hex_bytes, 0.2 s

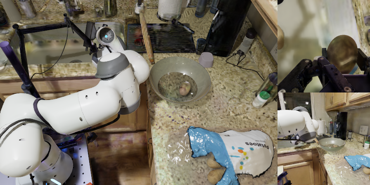R -224 816 1035, -23 62 75, 21 -72 66, 52. Camera 863, 0 80 60, 100 0 0

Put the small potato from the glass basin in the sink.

6DA7B99468B37388D7DB7
